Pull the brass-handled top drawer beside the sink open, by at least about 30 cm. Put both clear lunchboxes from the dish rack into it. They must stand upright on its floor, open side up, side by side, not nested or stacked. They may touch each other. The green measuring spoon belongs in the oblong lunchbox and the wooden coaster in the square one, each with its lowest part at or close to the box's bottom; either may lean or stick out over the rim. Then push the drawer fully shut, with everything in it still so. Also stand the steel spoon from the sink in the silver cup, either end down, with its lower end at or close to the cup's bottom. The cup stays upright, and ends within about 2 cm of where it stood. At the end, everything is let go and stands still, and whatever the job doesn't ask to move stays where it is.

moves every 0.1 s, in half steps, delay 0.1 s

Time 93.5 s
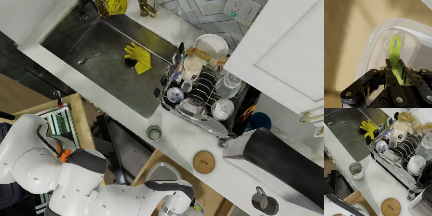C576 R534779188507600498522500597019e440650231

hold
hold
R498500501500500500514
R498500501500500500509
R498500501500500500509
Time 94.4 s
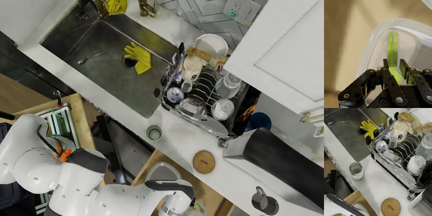C576 R534779188507600498522501597028e439648231

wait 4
R498454501
R498408501
R499366511502492499500
R497338524502486499500
R491340548503472495510
R488356572504460493510
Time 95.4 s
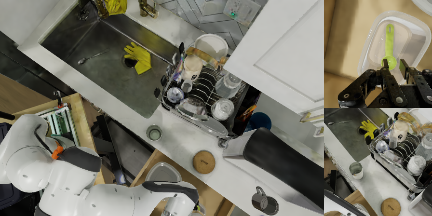C576 R537760189509600498517500599029e435640234

R487374589505454490516
R486384594507450490507
R488392593509450489516
R491396590509450487509
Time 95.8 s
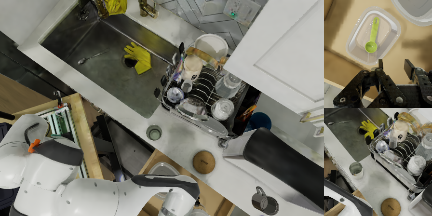C576 R538742202514599504491498600045e428628237

R498408592508450485514
R503418595510452483506
R507434594510454483505
R508444591511458482500
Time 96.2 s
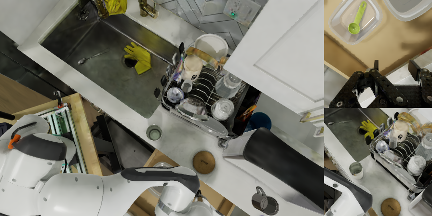C576 R541729216521597513466495594060e422622240

R506460569508468485500
R508466569508468485500
R513468571510468483500
R512470561508472483500
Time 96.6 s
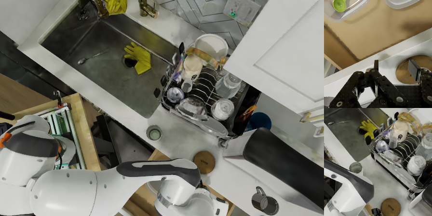C576 R544724228525594522449493586060e420620240

R515470566509472481500
R521472571508470479500
R518476561507474481500
R522478567509474481500
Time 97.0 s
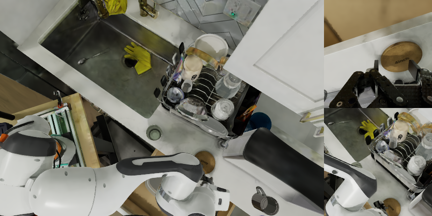C576 R547721239529590531435494576060e420620241

R523482564509474481500
R526486561509476481500
R522492541506484486500
R522496533507486488500
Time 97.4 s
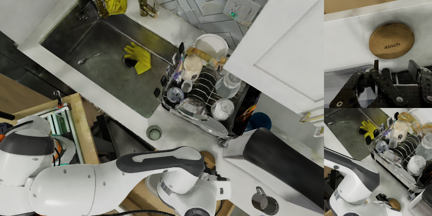C576 R549719249531587539426496567060e420620241

R523496529507488488500
R525494528507488488500
R526494526507490488500
R528492523507492490500
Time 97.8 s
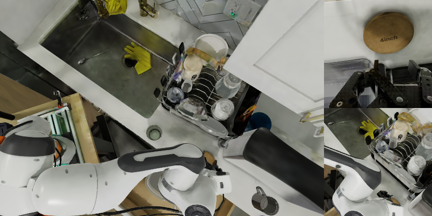C576 R550719253531585543421498562060e421621240

R526492519507494490500
R528492517506494492500
R525492516506494492500
R525492516506494492500
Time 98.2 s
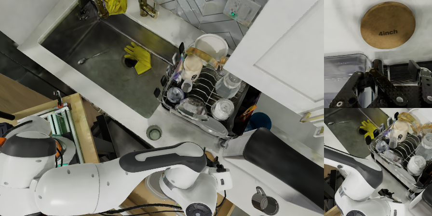C576 R552719256532583545419499559060e421621240

R522492512506496492500
R521492506507498494500
R519490501505500494500
R516490499505500494500
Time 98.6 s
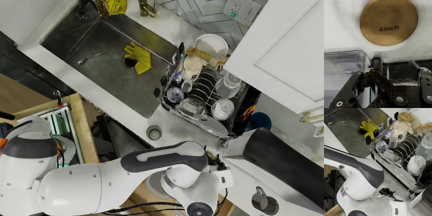C576 R552719258532582547418499557060e422622239

R516490499503500495500
R515492502
R515494500
R510498499
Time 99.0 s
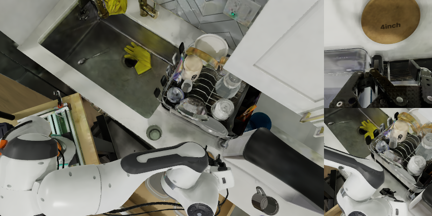C576 R554718258533581548418500557060e422623239

R506500498
hold
hold
hold
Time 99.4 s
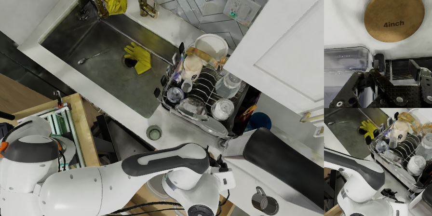C576 R555718258534581549418500557060e423624238

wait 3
R505528503
R512554507
R512568507
R510574507
R507562502
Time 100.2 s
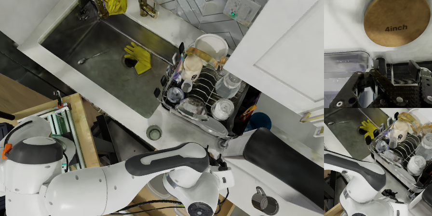C576 R556724259534581549418500557060e425626237

R506546498
R503524497
R504510499
R494504487
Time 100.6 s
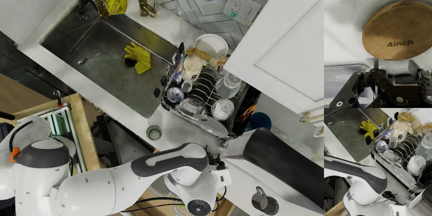C576 R556730259534580549418500557060e427629235

R486502475
R477502463
R468502455
R460502455
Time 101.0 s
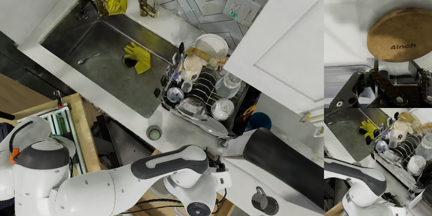C576 R556730255535580548418501558060e427629234

R453502460
R448498465
R445494468
R444490471
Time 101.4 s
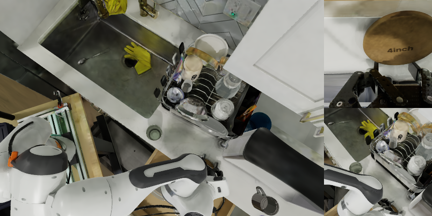C576 R553731247535581547418502557060e425628232

R444488471
R451488483
R459490495
R473474516
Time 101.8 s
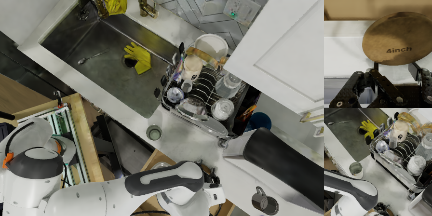C576 R549731242535581547418502557060e423626231

R486460529
R481436520510506507500
R474416505517514514500
R467428487525524522500
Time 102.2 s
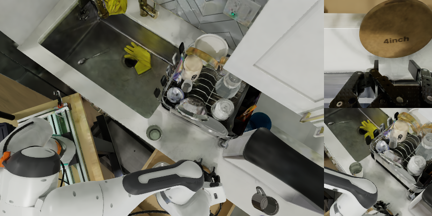C576 R549726245534580549418500557060e421625231

R463446473531532526500
R461470468536536529500
R461486468536536531500
R466492468538536531500
